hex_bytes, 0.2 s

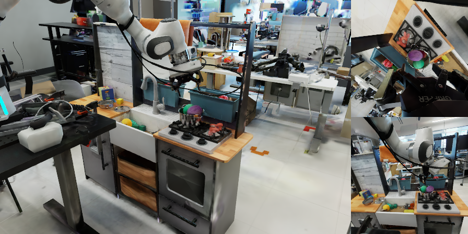R 65 401 1187, 27 95 18, -96 28 -6, 89. Camera 764, 0 40 92, 100 0 0

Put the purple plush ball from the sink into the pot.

done
